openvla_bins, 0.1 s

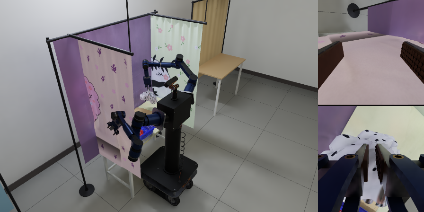R -120 -195 2746, 7 68 73, 100 -3 -7, 9. L -438 229 2150, -45 49 75, -66 -75 9, 75. Camera 1625, 0 -84 -55

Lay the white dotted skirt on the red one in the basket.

118 133 117 128 114 122 0 128 128 128 128 128 128 254
